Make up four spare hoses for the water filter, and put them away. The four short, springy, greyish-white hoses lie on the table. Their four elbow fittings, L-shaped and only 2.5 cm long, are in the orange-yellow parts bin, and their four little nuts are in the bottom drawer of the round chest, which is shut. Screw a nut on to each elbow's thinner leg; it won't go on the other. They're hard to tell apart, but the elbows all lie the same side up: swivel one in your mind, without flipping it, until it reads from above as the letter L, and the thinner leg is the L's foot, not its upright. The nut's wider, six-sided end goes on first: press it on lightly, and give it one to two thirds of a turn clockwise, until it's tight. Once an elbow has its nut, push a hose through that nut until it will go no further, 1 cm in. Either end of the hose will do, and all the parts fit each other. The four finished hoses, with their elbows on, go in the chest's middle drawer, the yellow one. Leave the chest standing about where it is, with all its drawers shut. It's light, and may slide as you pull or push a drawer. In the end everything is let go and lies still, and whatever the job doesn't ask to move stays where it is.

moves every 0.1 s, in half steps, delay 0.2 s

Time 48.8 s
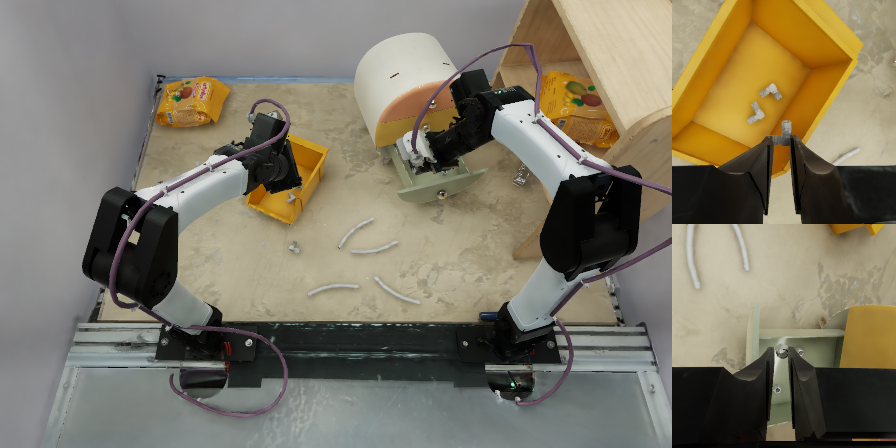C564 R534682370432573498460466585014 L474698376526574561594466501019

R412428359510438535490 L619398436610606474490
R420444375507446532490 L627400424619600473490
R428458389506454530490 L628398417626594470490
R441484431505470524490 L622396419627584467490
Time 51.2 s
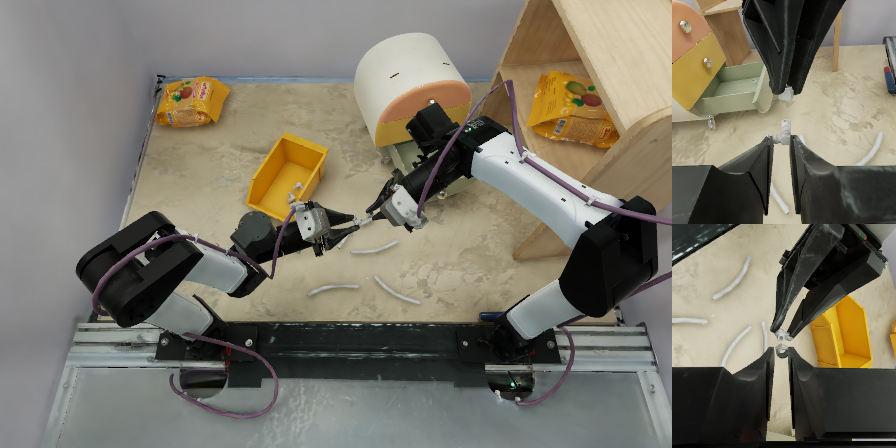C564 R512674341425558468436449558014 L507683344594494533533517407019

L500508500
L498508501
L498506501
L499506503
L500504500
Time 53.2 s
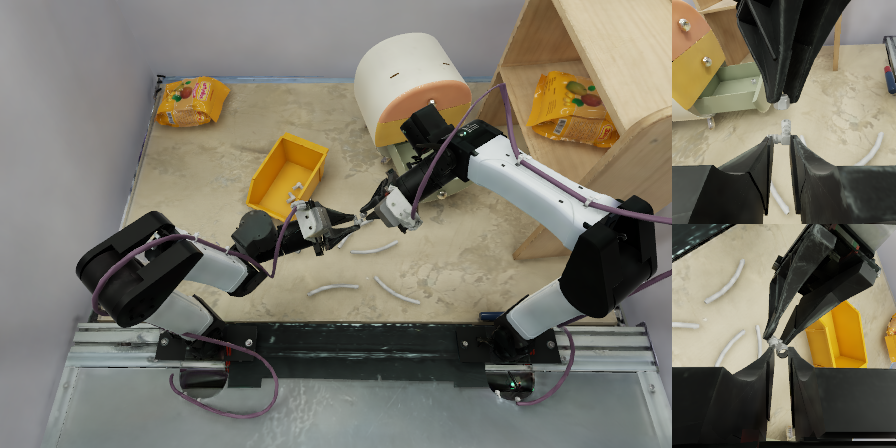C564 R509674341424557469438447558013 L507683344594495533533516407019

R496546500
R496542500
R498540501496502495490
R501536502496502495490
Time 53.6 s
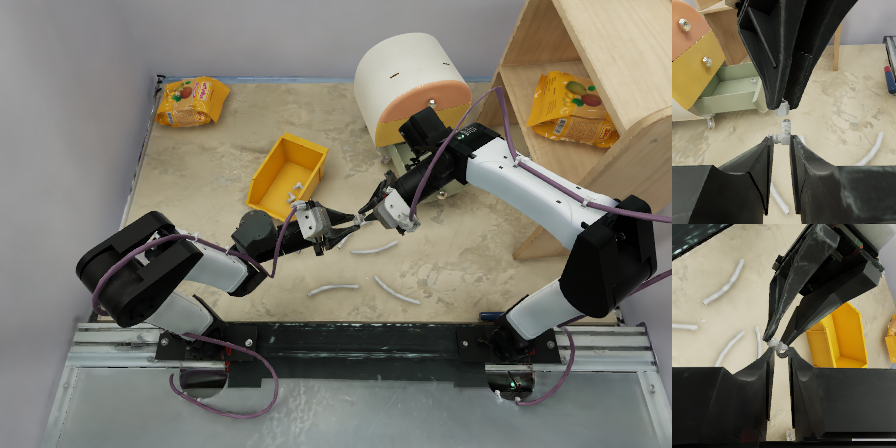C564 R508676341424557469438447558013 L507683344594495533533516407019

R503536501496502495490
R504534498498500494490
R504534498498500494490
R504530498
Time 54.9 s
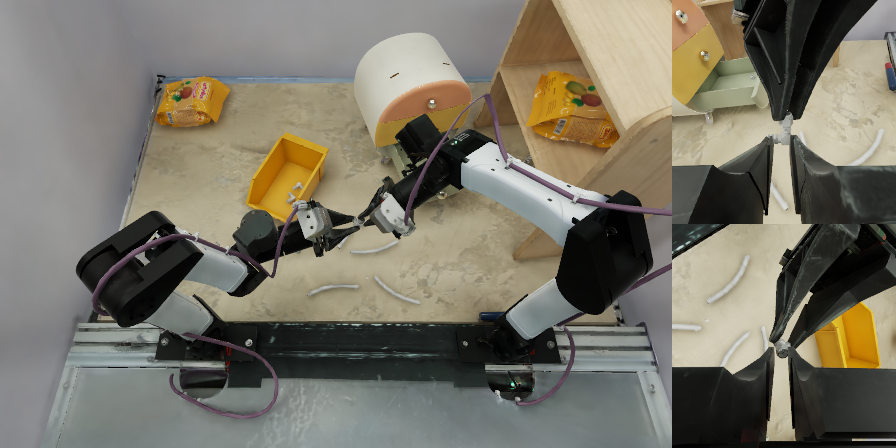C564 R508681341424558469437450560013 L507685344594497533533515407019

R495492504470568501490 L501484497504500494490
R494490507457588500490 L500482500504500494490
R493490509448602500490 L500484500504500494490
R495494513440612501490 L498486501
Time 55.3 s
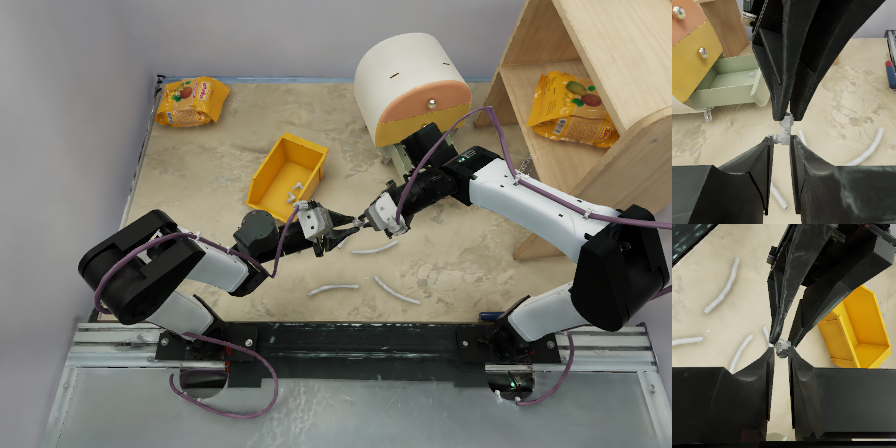C564 R508681341419555481451454574013 L507685344594498533533515407019

R495498515436616503490 L500490500
R497500514434620503490 L500492500
R500502515435622505490 L500492500
R502504514436622507490 L500492500
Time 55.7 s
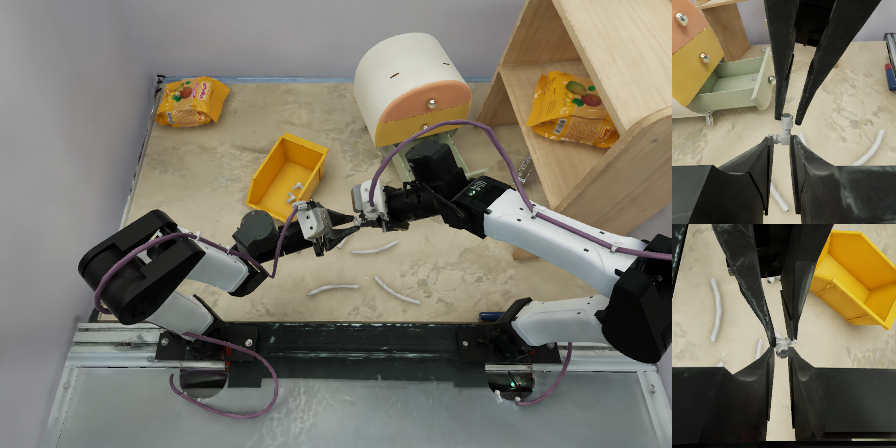C564 R507680343418555514500475597013 L507684344594496533533516407019

R505504513438622508490 L500492500
R507502512438622508490 L501490502
R509502511438622506490 L503488501
R510506509440622505490 L503490501
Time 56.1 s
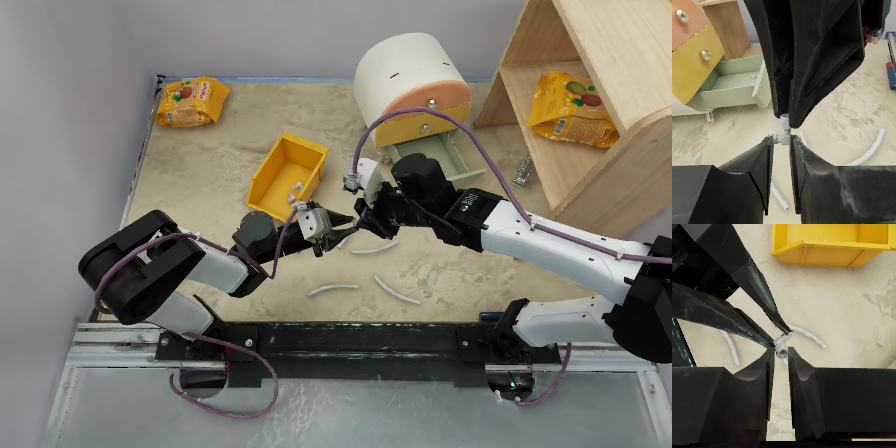C564 R507681344433561542552499585013 L507685344594496534534516407019

R513506505440622505490 L504492498
R516506502441620505490 L503494497
R515506500442620507490 L503494497
R516506496444620506490 L503496497
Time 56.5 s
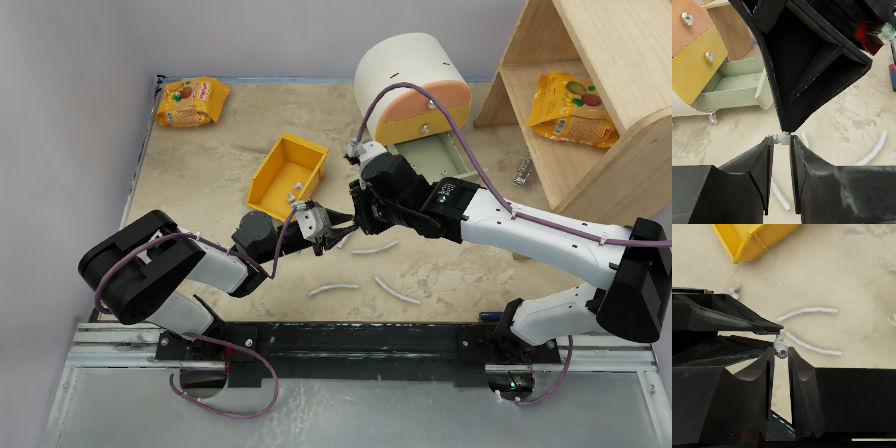C564 R507681346461575554589517542013 L506684345594495535535516408019

R517506493446622505490 L503496497
R516508491446622505490 L503498497
R515508489446622505490 L503498497
R514508488446622505490 L503498497
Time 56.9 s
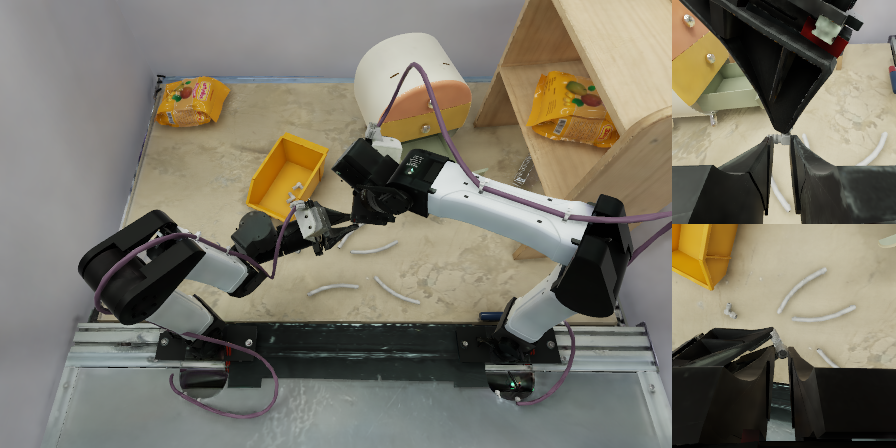C564 R509681346490587547597519485013 L506684345594495535535516408019

R512506486447624507490 L503498497
R509506485451612507490
R507506484457600507490
R502504490470572506490
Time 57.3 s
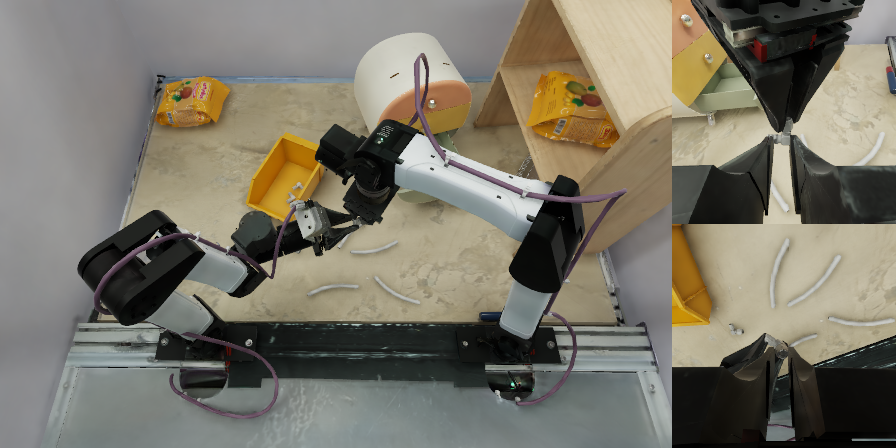C564 R510682345510596526575509435013 L507684344594495533534515407018

R500502496483550505490 L500498506
R498502501491534504490 L499498509503494501490
R497500503493524503490 L498498512503494501490
R495500504495520504490 L498498512503494501490
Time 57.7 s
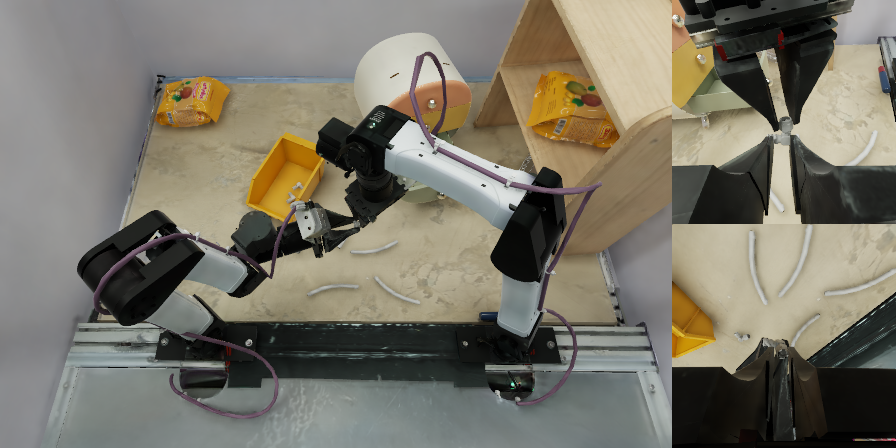C564 R511682343514598513558502419014 L507684343595495531531514406018

R494502507495518504490 L496498512503494501490
R496502506497514503490 L498500512503494501490
R496502506499508503490 L498500510
R494500502 L499498507
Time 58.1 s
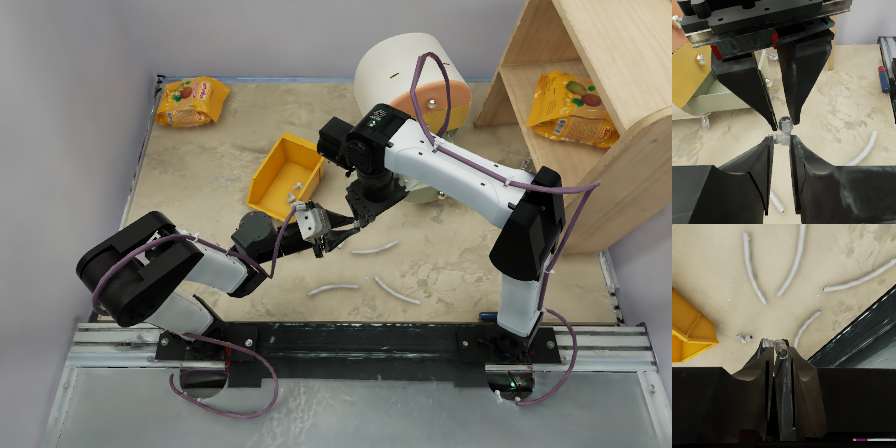C564 R511682344514599510552501415014 L507684343595495532532515406018

L500498504
L500498504
hold
hold
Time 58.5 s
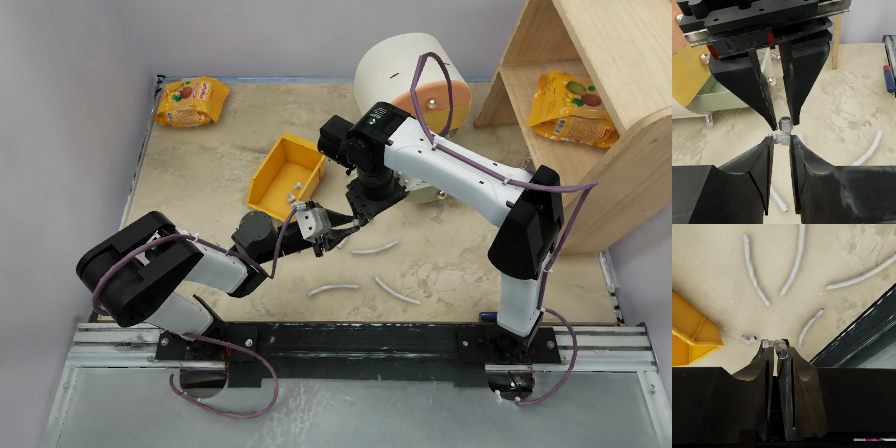C564 R511682344514599510550501413014 L507684344594496533533515407018

R498500501500498500514
R498500501500498500512
R500500500500498500511
L499510492
R504498500501494497500 L500510489496504502490
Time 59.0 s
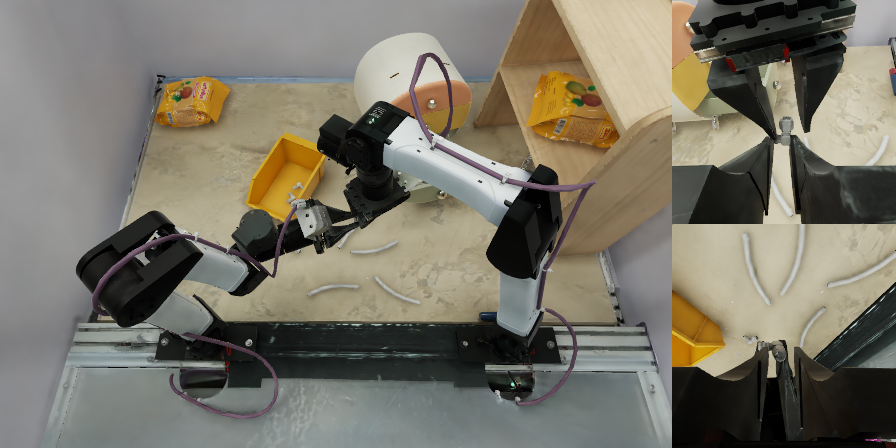C564 R510682344513599508548501412026 L507682345594494535535517408018

R504498500501494497500 L500510489496504502490
R504498500501494497500 L501510491496504502490
R504498500 L499510492
R516478502501490497500 L499510492
R528458504499486498500 L499510492
R533456512498468501500 L484518492491496510490
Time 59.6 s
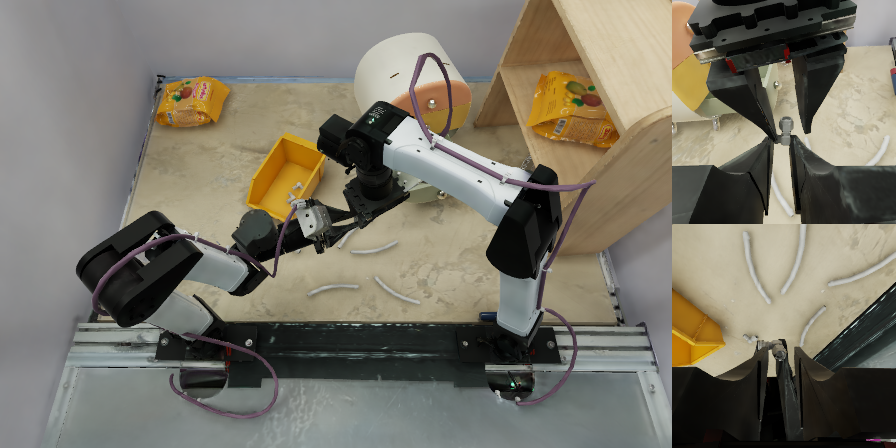C564 R510682344513599509550501413026 L507682345594494535535518408018

R539460516494452502500 L465532493483488522490
R548470528490426502500 L429560497468472543490
R558476536489404500500 L397584502455458560490
R560482540488384503500 L364628506439448577490
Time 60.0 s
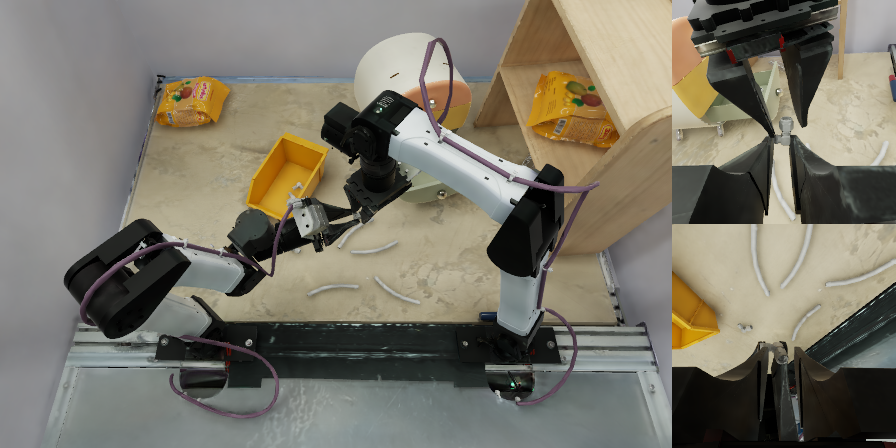C564 R512678347508599508565501424026 L505675344593491535536520409018

R557484533487368505500 L339694519417438597490
R557488533490360508500 L315732518402434608490
R556486537494356511500 L287738508396434610490
R560492545502356514500 L266728493395436606490
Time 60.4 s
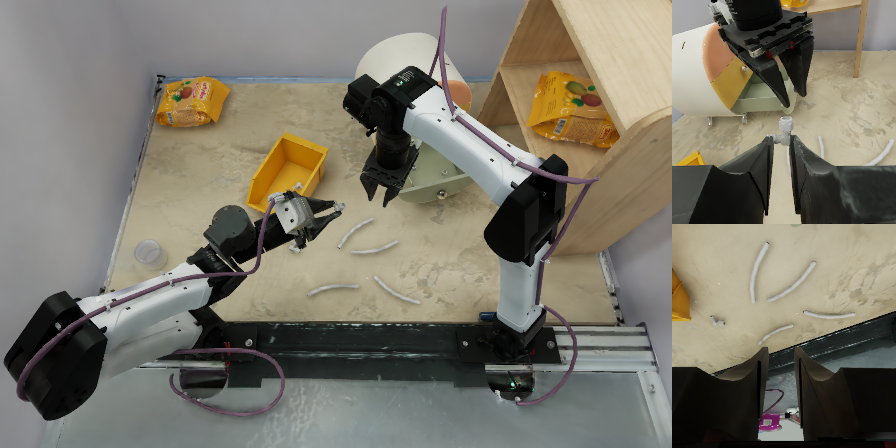C564 R521678354503600504595498467026 L495674346587505549548519414018

R560496551505354517500 L255720478393442603490
R563502558511354517500 L273722459391452593490
R565510564516354517500 L301718437392464579490
R569522569519356516500 L367698419401482560490
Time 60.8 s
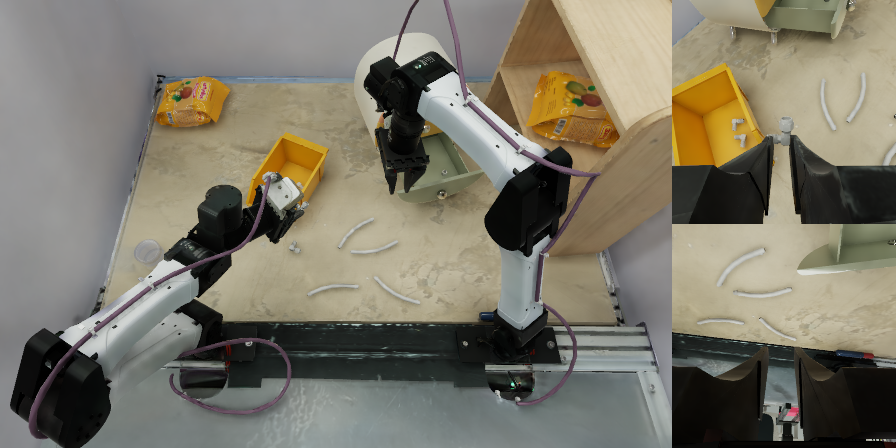C564 R530678362494600502595505531026 L470689355562542566567516427019

R572530570524356516500 L431666407415500541490
R573530576530358516500 L465616415438506528490
R570526581537356517500 L472582432453502522490
R568518587544358518500 L475558439462500518490
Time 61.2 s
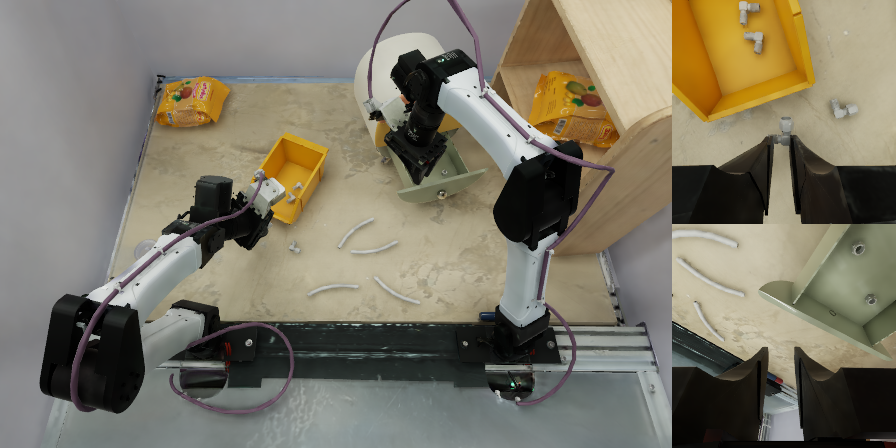C564 R543686373487599500557507582026 L456711352545573551570506429019

R565512590550360521500 L476550441466500516490
R554514577545376520500 L476546443467500516490
R540522566536390520500 L476544443469500515490
R516532534519422516500 L476546441469500513519
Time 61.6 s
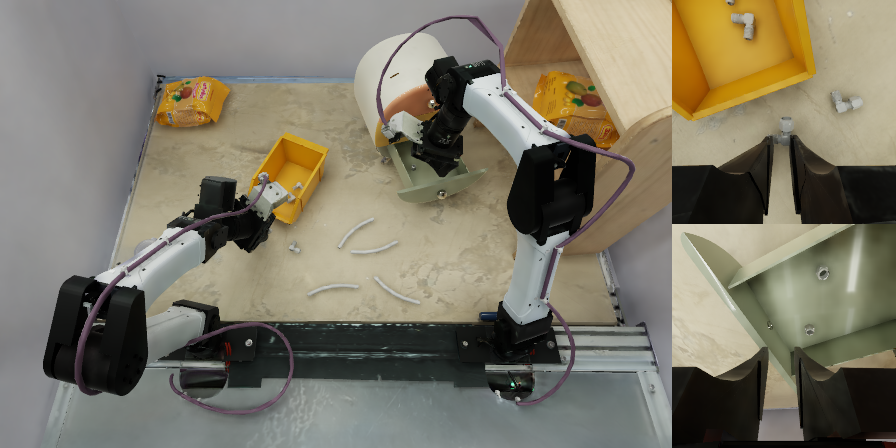C564 R557695385478598502500498600026 L456712352545575549570505429019

R496544510501446513500 L476546441469498513519
R486542493492468508500 L477544440469498513517
R488530486490482506500 L481540443470498510500
R488504486497492508500 L485516452481500506500
